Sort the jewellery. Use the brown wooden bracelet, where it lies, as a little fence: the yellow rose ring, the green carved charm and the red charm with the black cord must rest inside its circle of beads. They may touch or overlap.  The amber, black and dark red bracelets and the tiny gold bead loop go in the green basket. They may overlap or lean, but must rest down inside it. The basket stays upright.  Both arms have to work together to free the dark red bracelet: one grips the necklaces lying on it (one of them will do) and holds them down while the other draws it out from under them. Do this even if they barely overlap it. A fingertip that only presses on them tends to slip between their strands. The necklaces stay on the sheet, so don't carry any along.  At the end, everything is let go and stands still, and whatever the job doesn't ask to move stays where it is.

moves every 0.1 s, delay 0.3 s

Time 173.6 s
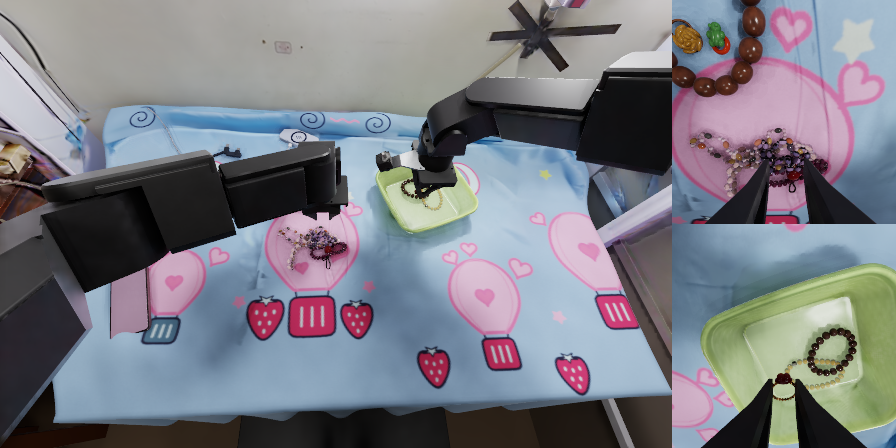C561 R545631342500600500497500600017e595540304 L494640331501600498600499502026e435569297

L499502496
L499501498
hold
hold
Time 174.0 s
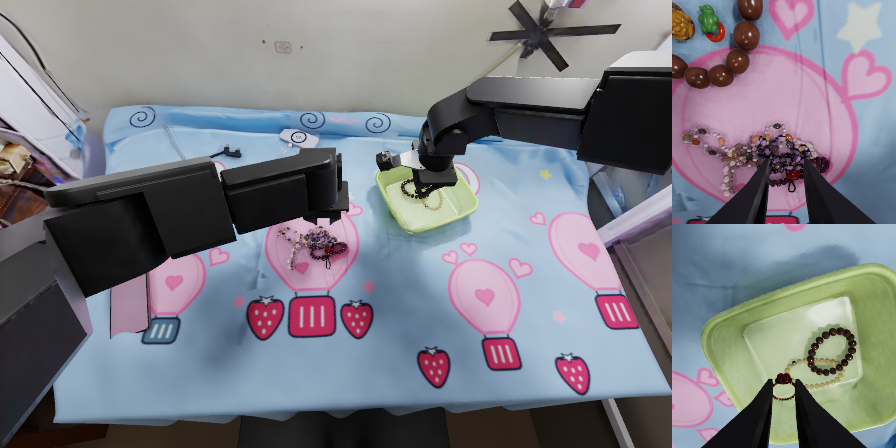C561 R545631342500600500497500600017e595540304 L494642329501600498600499503026e435570296

hold
hold
hold
hold
hold
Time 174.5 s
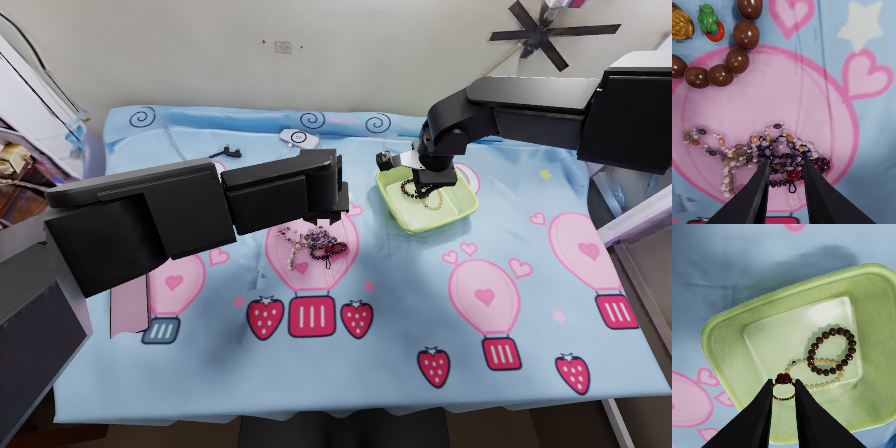C561 R545631342500600500497500600017e595540304 L494642329501600499600499502026e435570296

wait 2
R499511499 L497510501
R498522499 L495521501501501500500
R499530499 L493522500
R497533494 L491516502499497502500
